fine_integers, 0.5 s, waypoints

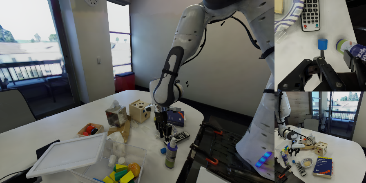R 371 52 108, -28 12 -95, -85 43 31, 44. Camera 171 536 603, 59 -72 -37, -78 -63 -2
37099,5223,10809,15418,-24993,-3735,4386

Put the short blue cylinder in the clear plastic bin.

38010,4991,8384,15536,-25042,-3981,4378
